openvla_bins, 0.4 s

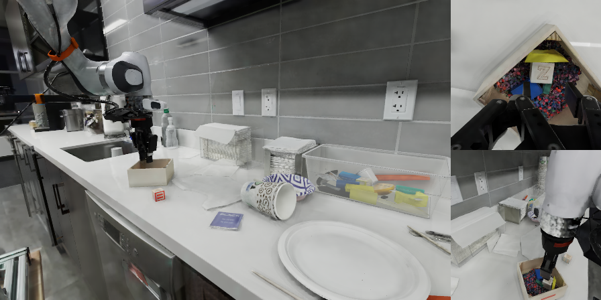R -281 31 804, 3 97 23, -75 -13 65, 43. Camera 294, -4 -97 -23

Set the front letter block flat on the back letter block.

129 144 135 128 128 128 125
